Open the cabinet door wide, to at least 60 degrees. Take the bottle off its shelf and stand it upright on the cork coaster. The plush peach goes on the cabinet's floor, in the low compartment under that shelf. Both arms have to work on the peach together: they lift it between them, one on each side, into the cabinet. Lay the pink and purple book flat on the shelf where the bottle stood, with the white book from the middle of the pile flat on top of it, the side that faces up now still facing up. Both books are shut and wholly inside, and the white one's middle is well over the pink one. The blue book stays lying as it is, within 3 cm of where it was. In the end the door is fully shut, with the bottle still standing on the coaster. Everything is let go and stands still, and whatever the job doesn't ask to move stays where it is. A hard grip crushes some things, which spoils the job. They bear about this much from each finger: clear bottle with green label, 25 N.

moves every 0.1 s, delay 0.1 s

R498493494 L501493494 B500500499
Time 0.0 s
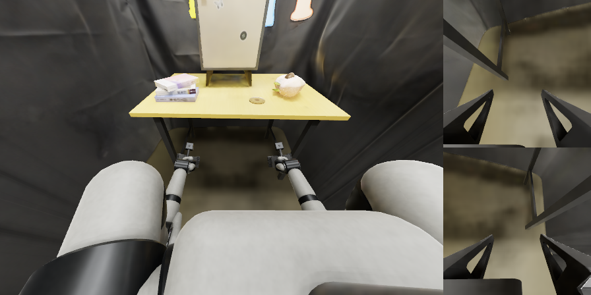C544 R591657383518566573597476498089e577604267 L448659385490567573598519496089e456605268

R495488487 L502487487
R492473476 L503473475
R491470463 L501468463
R491465460e498510462 L501462460
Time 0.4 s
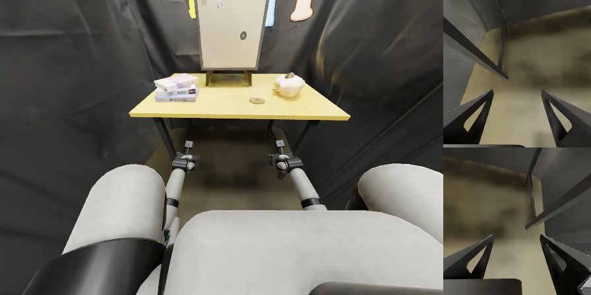C544 R588648379517565574597477498089e577606261 L450650380491567574598519495089e454606262

R492464461500500500500e495508466 L502463461
R493460467501499502500 L504460467501500499500e502505472
R492458472502498503500 L505457472503500498500e505505478
R496454480504498503500 L508455479504500497500
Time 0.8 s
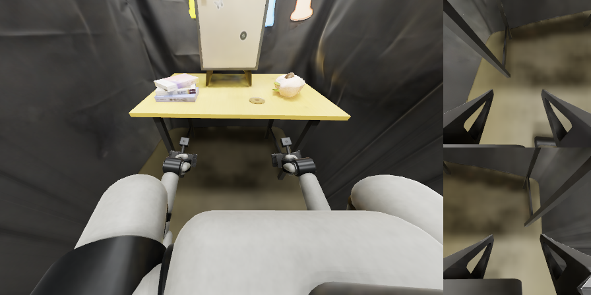C544 R586631365517564575597478497089e578608249 L450632367490565575598519496089e451608251

R495451486506498505500 L511452485506500496500
R498450490507497506500 L512448491508501494500
R502447494508497504500 L506449497507502496500
R503465497504498501500 L502465497504500500500
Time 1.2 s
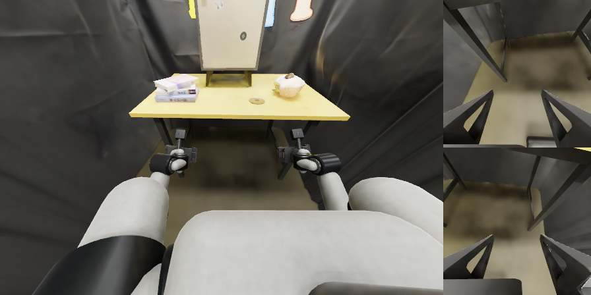C544 R584611360509557581599487498089e586604245 L454613362496559581599511497089e447605247

R502463497504498501500 L502460503506501498500
R499478495502498502500 L505473498504500498500
R501487497 L503484494
R498474496502498503500e501471490 L503476497503500498500
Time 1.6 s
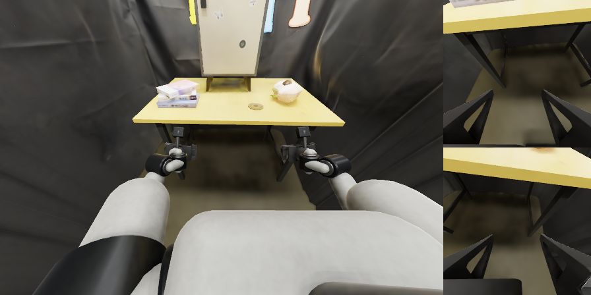C545 R581610361506552585599488500089e592600242 L450612362497553585600509498089e436604245

R500478496502499503500e496473489 L505476497503500498500
R500484498 L504483495501499500500
R496474498503498503500 L503474499504500498500
R500478497502499503500e494476490 L506476496503499498500
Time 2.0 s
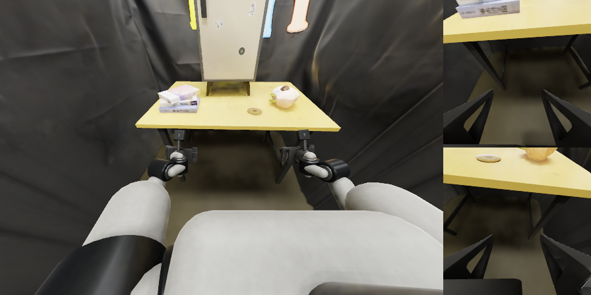C544 R583606361504549587600491501089e595594240 L454608362498549587600508498089e439597243

R502461498506498504500 L507465500506502496500
R496473498504498504500 L506473496504500498500
R499486498 L504484494
R497475499502497502500 L505475498503500498500
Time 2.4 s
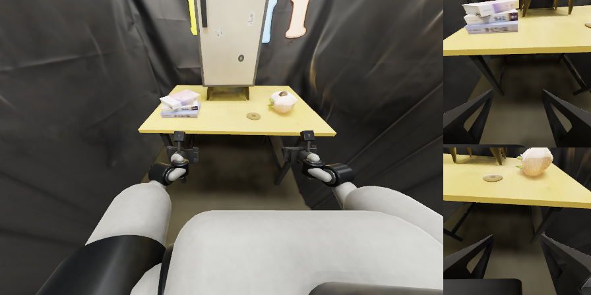C544 R589607355501543590600495501089e599597231 L461609357500543590600505498089e443599235

R501479498502498502500e487481492 L506475498503500498500
R502462500505498502500e484479492 L507464501505501498500
R496474499503498504500 L506472497503499499500
R500460502506497503500 L507463501505501498500
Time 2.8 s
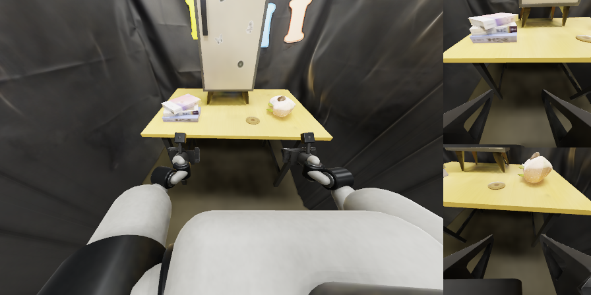C544 R587602359497538592600498504089e593595233 L460603362501537593600503498089e441595237

R499473502504498502500 L506474498503500499500
R502463502506498502500 L508462503506502498500
R500477501503498502500 L508473500503501499500
R502464504505497502500 L508462503505501499500
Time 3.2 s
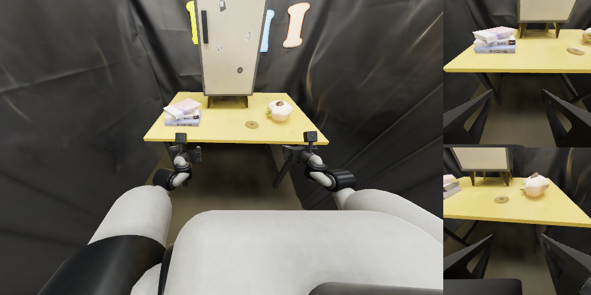C545 R583603359494532595600499506089e589599230 L459606361503532595600501496089e436599236

R502453507507495502500 L511451507508503498500
R502463505506497501500 L508461505506501499500
R502462506506497501500 L510459506506502500500
R500454509507495502500 L512453507508502499500
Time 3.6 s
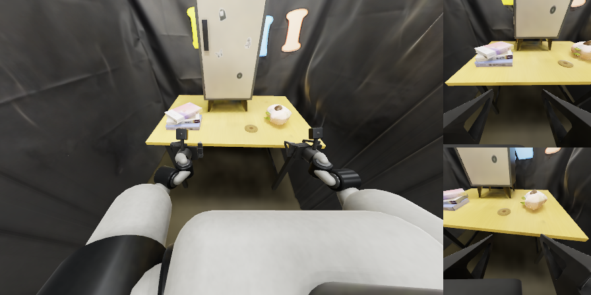C544 R584596364489523597599500511089e590597233 L462598365505524597600500495089e435597239

R501443511509494502500 L513440511510503499500
R503439513511494501500 L514437512510504499500
R502457509507496501500 L512450510508504499500
R501473505504498501500 L509465506506503500500
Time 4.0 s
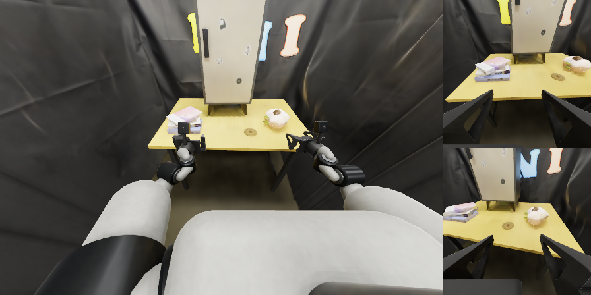C544 R587588366482511598598500519089e594599234 L467590366508512599600500492089e438599240

R499488501 L506484502503502500500
R499497500e506493499 L504495500
Re506496499 L503500499
R500502500 L503502499
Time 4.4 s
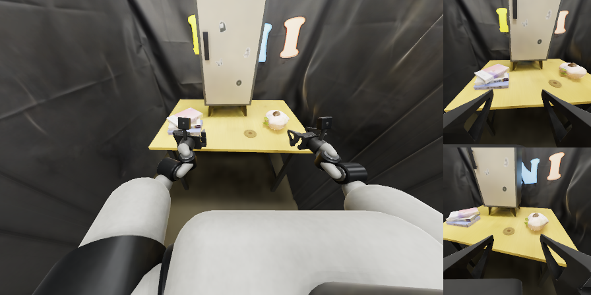C545 R587585366481508598598500519089e593599234 L469586367510508599599501490089e435598242

R501502499 L502502499
R501503499 L502502499
L502501499
hold
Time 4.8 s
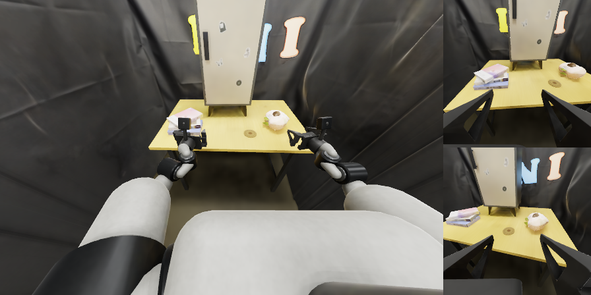C545 R587586366481508598598500519089e594599234 L469586367511508599599500489089e435598242

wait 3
B505499500
B510498500
B514497500
B518496500
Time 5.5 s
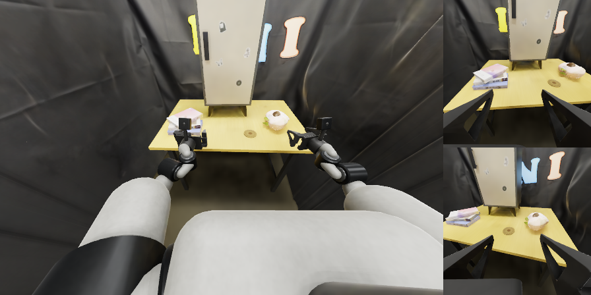C545 R587586366481508598598500519089e594599234 L470586367511508599599500489089e435598243

B519495500
B519495500
B519495501
B519495501
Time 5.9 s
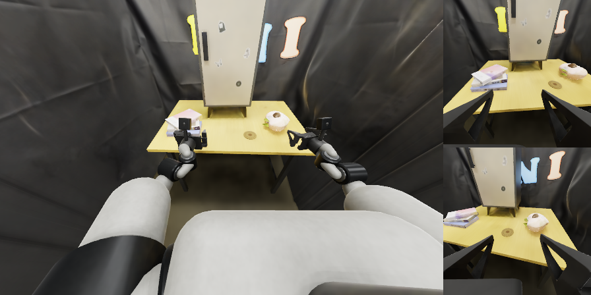C545 R587589366480508598598500520089e595601234 L469589366510508599599500490089e436601241

B519496500
B519496500
B519496500
B519495500
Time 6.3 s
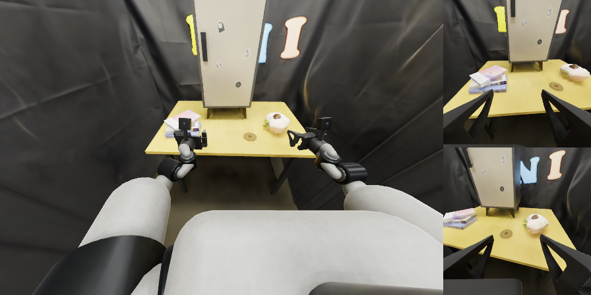C544 R588588368482508598598500518089e594601236 L471588370512508599599500488089e436600246

B519495500
B519495501
B519495501
B519496500
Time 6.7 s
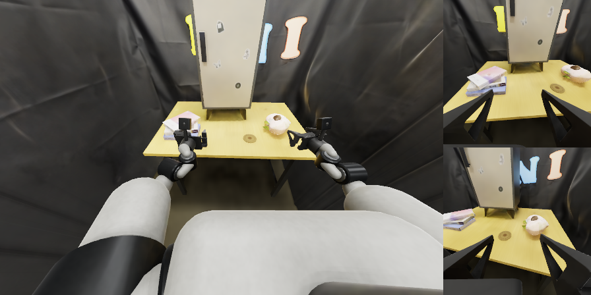C545 R584587370480508598598500521089e593600238 L467587370510508599600500490089e434599245

B519496500
B519496500
B519495500
B519495500
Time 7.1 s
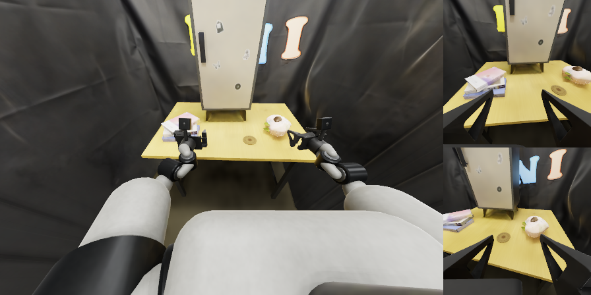C544 R587585370481508598598500519089e594598238 L469585371511508599599500489089e435598246

B519495501
B519495501
B519496500
B519496500
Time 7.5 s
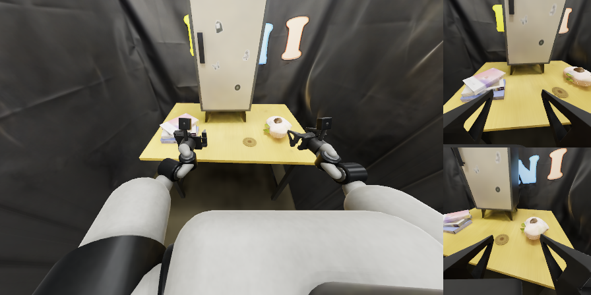C545 R587586362481508598598500519089e593599230 L469586363511508599599500489089e435598238

B519496500
B519495501
B519495501
B519495500
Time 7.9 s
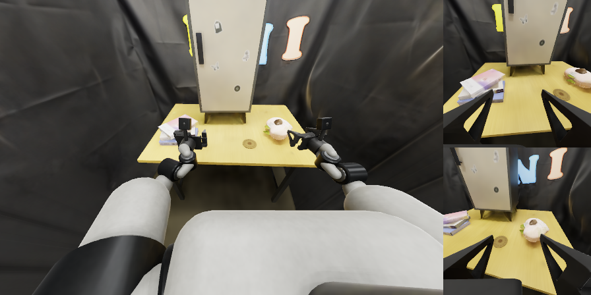C544 R587587367481508598598500519089e594600235 L470587368511508599599500489089e435599243

B520495500
B520496500
B520496500
B519496501
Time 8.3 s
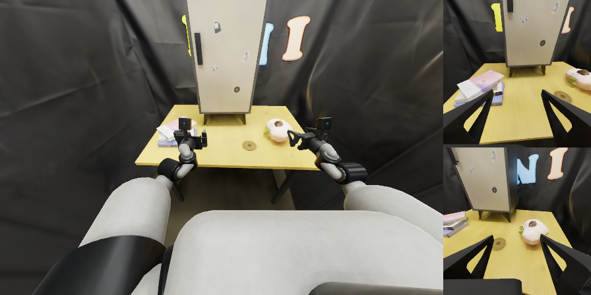C545 R592585367480508598598500520089e600598235 L475585368511508599599500489089e441598243

B519495501
B519495500
B519495500
B519495500
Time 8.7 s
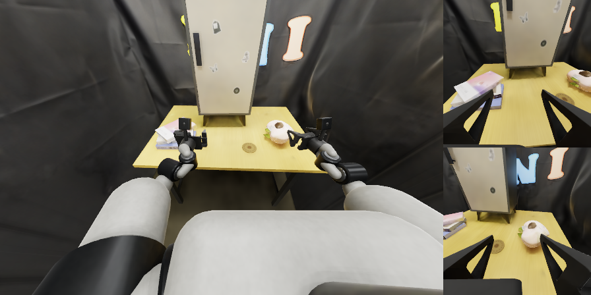C545 R584587368480508598598500520089e591599236 L466587369511508599599500489089e433599244

B519496500
B519496501
B519496501
B519495500
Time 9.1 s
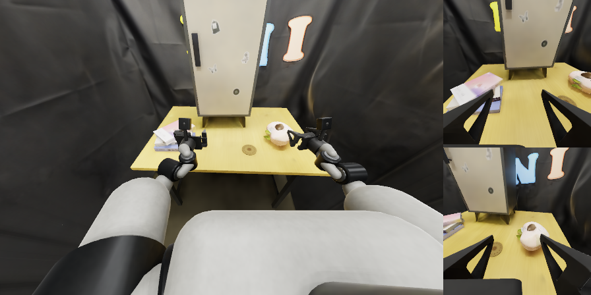C545 R584592369480508598598500520089e592605237 L467592369511508599599500489089e433605245

B519495500
B519495500
B519495500
B519496501
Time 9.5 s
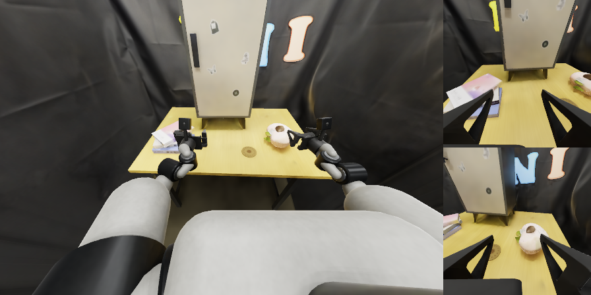C544 R587587368481508598598500519089e594599236 L470587369511508599599500489089e435599245

B519496501
B519496500
B519495500
B519495501
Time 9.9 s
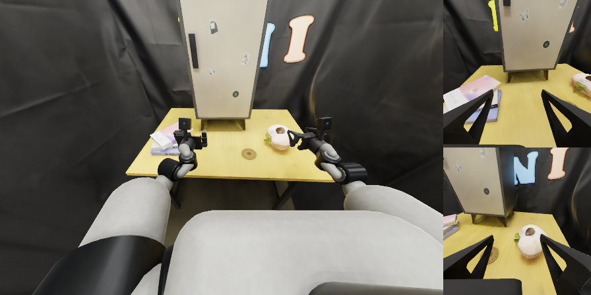C544 R593586368479508597598500521089e602599236 L475586367509508599600500491089e443598242

B519495500
B519495500
B519496500
B519496500
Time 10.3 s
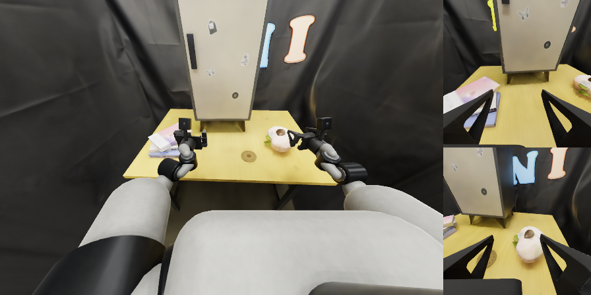C545 R589588365481508598598500519089e596601233 L471588366511508599599500489089e437600242

B519496500
B519495501
B519495501
B519495501
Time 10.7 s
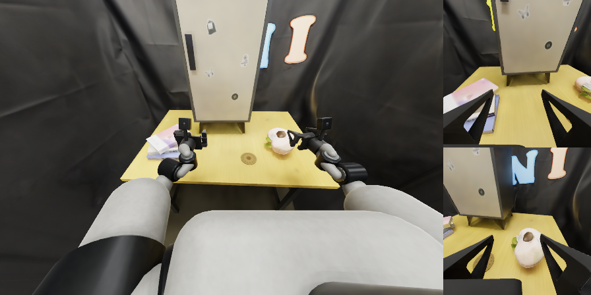C544 R586588371479508597598500521089e595601239 L468588371509508599600500491089e436600245

B519495500
B519496500
B519496500
B519496500
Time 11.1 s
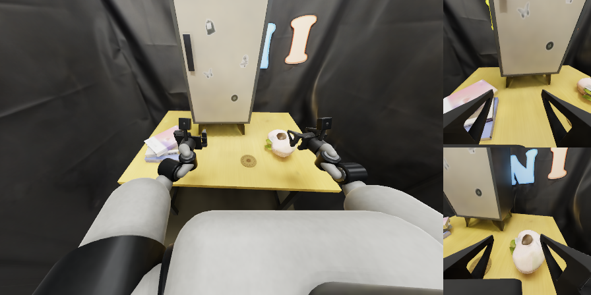C545 R591588368480508598598500520089e599601236 L474588369510508599599500490089e441600244

B519495501
B519495500
B520495500
B520495501
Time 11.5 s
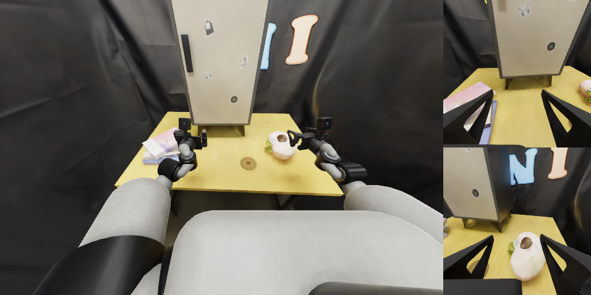C544 R591587370480508598598500520089e598599238 L473587371511508599599500489089e440599246

B520496501
B519496500
B519496500
B519495500
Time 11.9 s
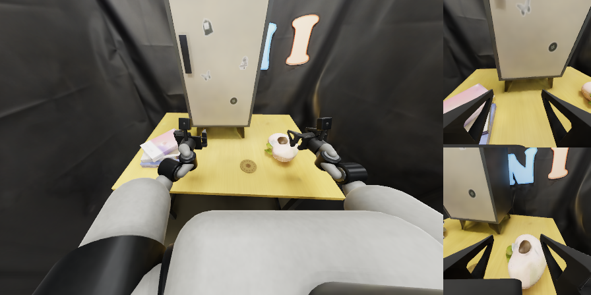C544 R583590370481508598598500519089e590602238 L466590372511508599599500488089e431602247

B519495500
B519495501
B519495501
B519496500
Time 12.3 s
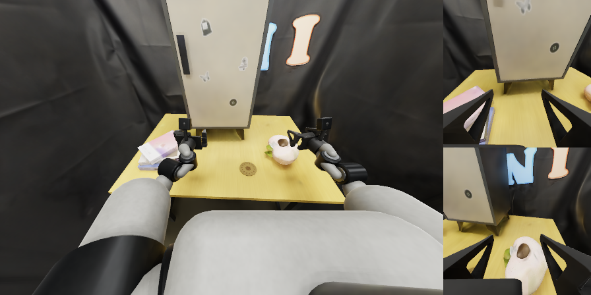C545 R589586367480508598598500520089e596599235 L471586368511508599599500489089e438599243

B519496500
B519496501
B519495500
B519495500
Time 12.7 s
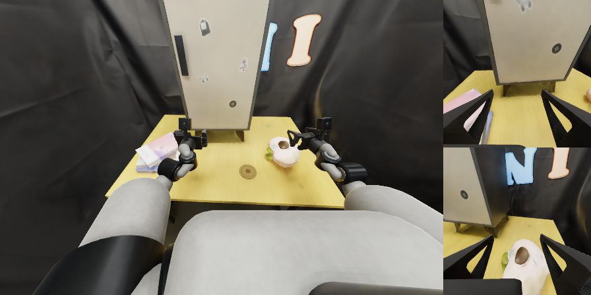C544 R587586367481508598598500519089e595599235 L470586368511508599599500489089e436599244

B519495500
B519495501
B519496501
B519496500
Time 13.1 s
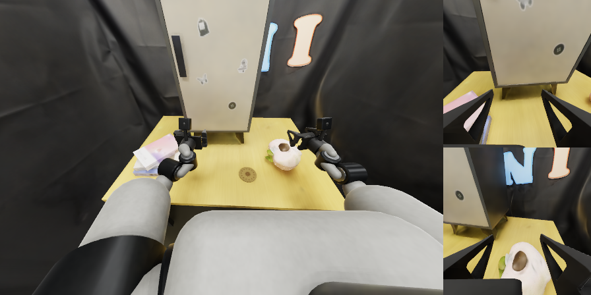C544 R587584367480508598598500520089e595596235 L470584368510508599599500489089e436596243

B519496500
B519495500
B519495500
B519495501
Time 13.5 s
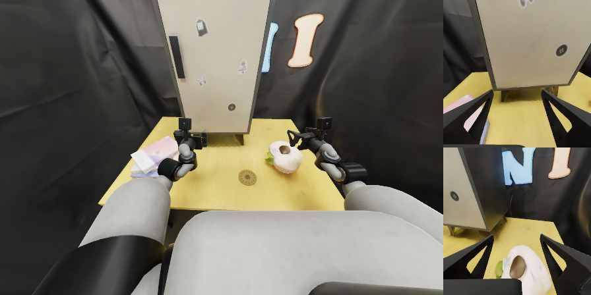C545 R587589366481508598598500519089e593602234 L469589368511508599599500489089e435601243

B519495500
B519496500
B519496500
B519496501
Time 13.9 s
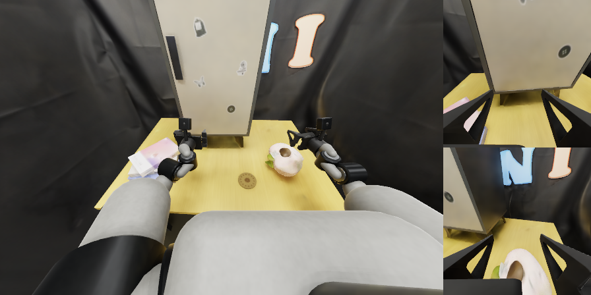C545 R585589367480508598598500520089e593602235 L468589368510508599599500490089e434602243

B515496501
B510497500
B505498500
hold
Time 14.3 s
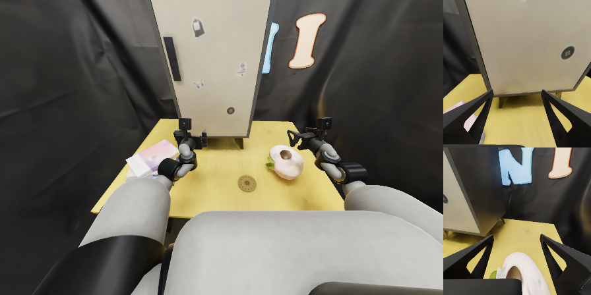C544 R586587368480508598598500520089e594600236 L469587368510508599599500490089e436600243

hold
hold
R504501499500499500495 L509501500500502500500
R508504497500499500495 L518504500500504499500
R514507495500500500485 L528507499501507499484e517510498
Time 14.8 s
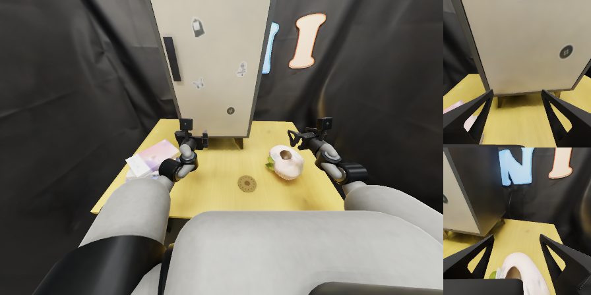C544 R587587367480508598598500521086e594600235 L471588367512508599599500488089e436600243

R516511494500499501488 L533507500502509500484e521512498
R518511493501499501494 L536509499501510498490
R518511493501499500488 L535512499500510499488
R516511493501499500488e504495491 L535509499501510500488e515506502
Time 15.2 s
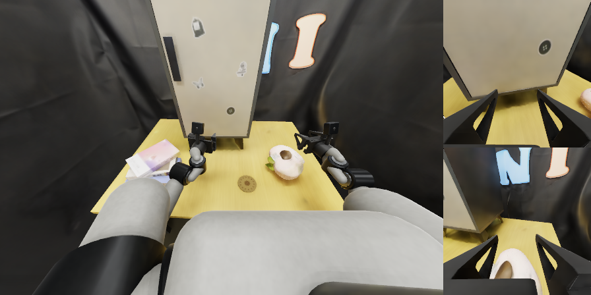C544 R594591365479507597598500521069e594600232 L484592367524507597597500476070e441603243

R517511493500499501493e505494492 L536506500501510500493e518508503
R510507496 L523504500500505498500
R511506496500499500488 L523507500500506499488
R513506495501499500488 L530506500501508499488
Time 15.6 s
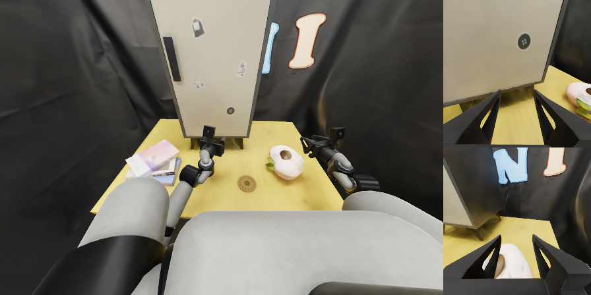C544 R599595364477506597597501523057e595599230 L496596367534506594594500465058e446605244

R519510493501500500494 L538509499501510499492
R510507495 L522503501501506500500e510503504
R511506495501499501489 L522503501501506500488e510503505
R514507494501499501488 L530506500501508499488
